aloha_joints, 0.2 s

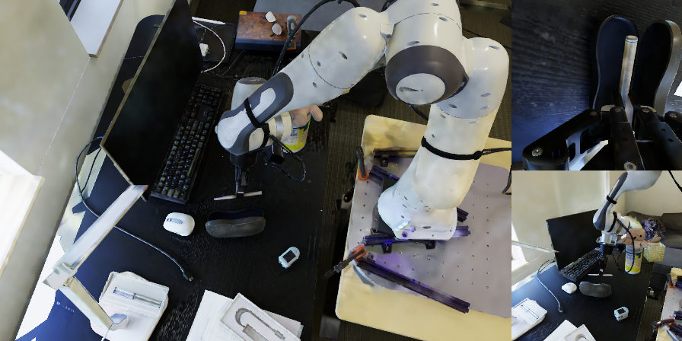R joints -13 15 13 -139 49 143 -58, 468 81 107, -1 50 -87, -28 83 48, 9. Camera 304 495 1161, 12 -42 -90, -97 -24 -1
[-0.220, 0.260, 0.221, -2.427, 0.860, 2.498, -1.019, 0.10]

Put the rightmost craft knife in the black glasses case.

[-0.180, 0.342, 0.255, -2.429, 0.957, 2.626, -1.050, 0.00]
